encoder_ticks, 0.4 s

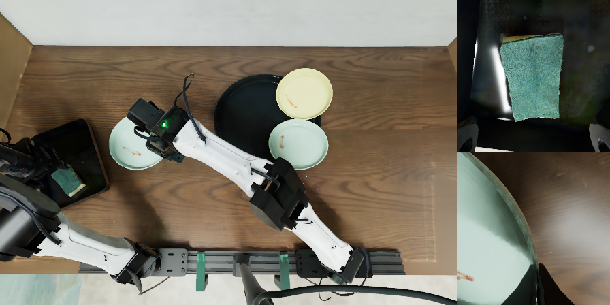R joints 55 142 133 -63 -4 80, 304 216 96, 11 28 -95, -38 -88 -30, 3. L joints 52 116 90 -68 3 11, 230 538 91, 0 -8 -100, 67 -74 6, 77. Camera 63 36 787, 32 0 -95, 1 -100 0
2679,3667,3566,1330,2004,2955,3,2644,3370,3075,1275,2084,2174,77

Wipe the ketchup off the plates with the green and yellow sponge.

2679,3667,3566,1330,2004,2955,0,2631,3328,3017,1320,2062,2116,78
